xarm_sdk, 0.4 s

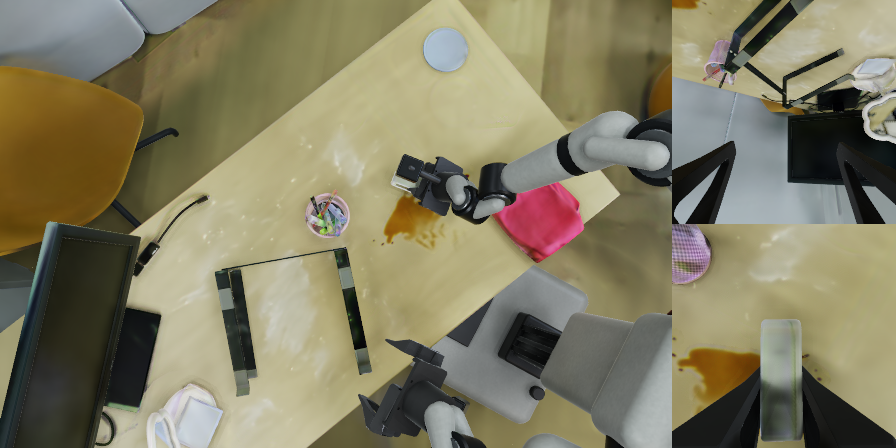R 434 -156 62, 50 6 -87, 13 -99 0, 28. L 364 179 352, 60 2 -80, -4 100 -1, 89. Camera 502 70 1200, 3 -6 -100, -88 -48 0
right.set_servo_cartesian([433.9, -155.8, 62.1, 179.9, -30.0, 7.5])
right.set_gripper_position(263)
left.set_servo_cartesian([364.4, 179.3, 352.0, -179.5, 37.0, -177.6])
left.set_gripper_position(844)

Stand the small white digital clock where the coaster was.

right.set_servo_cartesian([427.3, -130.3, 61.8, 179.2, -29.7, 16.8])
right.set_gripper_position(199)
left.set_gripper_position(842)
